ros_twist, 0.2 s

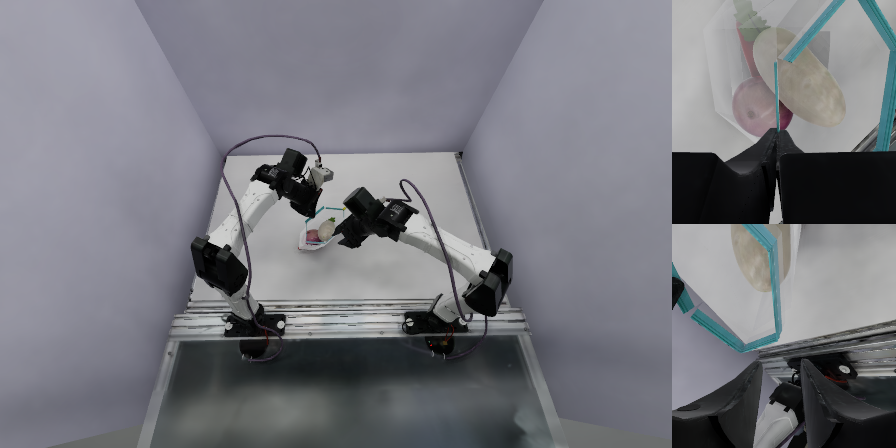R 220 13 228, 35 40 -85, -62 -58 -53, 28. L 316 99 213, 21 -47 -86, -71 -67 20, 1. Camera -152 13 951, 50 1 -87, -1 -100 -2

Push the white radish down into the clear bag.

right_twist: {linear: {x: 0.019, y: 0.049, z: -0.018}, angular: {x: -0.20, y: -0.15, z: -0.05}}
right_gripper: {position: 0.028}
left_twist: {linear: {x: 0.006, y: -0.001, z: -0.001}, angular: {x: 0.00, y: 0.00, z: 0.00}}
left_gripper: {position: 0.000}
